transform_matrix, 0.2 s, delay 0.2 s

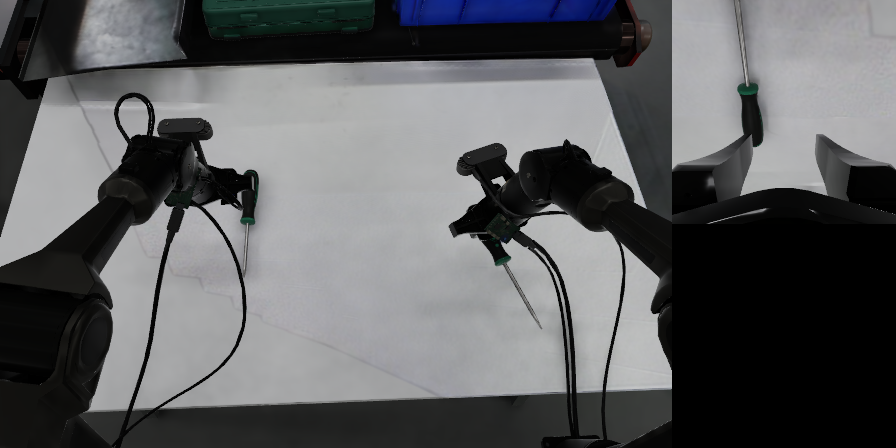R 356 -210 82, 16 8 -98, -34 94 2, 30. L 418 233 106, 34 0 -94, -1 100 0, 58. Camera 26 31 790, 44 0 -90, -3 -100 -1
right matrix: -0.927 -0.339 0.161 0.356 -0.330 0.941 0.077 -0.210 -0.177 0.018 -0.984 0.082; gripper: 0.030
left matrix: -0.941 -0.011 0.340 0.418 -0.011 1.000 0.003 0.233 -0.340 -0.001 -0.941 0.106; gripper: 0.058

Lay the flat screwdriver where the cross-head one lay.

right matrix: -0.969 -0.143 0.199 0.367 -0.139 0.990 0.033 -0.256 -0.202 0.005 -0.979 0.080; gripper: 0.000
left matrix: -0.940 -0.011 0.340 0.418 -0.011 1.000 0.003 0.233 -0.340 -0.001 -0.940 0.106
